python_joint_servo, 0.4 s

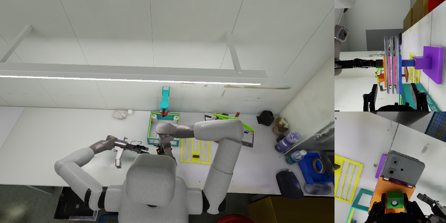R joints 129 15 -125 -111 13 -32 55, 291 -29 182, -1 1 -100, -33 95 1, 35. L joints -56 52 93 -76 77 -51 67, 318 81 139, -22 -98 0, 0 0 -100, 70. Camera -126 -46 1235, 57 1 -82, 3 -100 1
right.servo_j([2.245, 0.262, -2.187, -1.929, 0.232, -0.555, 0.955])
right.gripper.move(0.035)
left.servo_j([-0.970, 0.908, 1.631, -1.332, 1.349, -0.892, 1.174])
left.gripper.move(0.070)

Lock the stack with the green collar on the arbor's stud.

right.servo_j([2.230, 0.256, -2.193, -1.932, 0.217, -0.544, 0.946])
right.gripper.move(0.000)
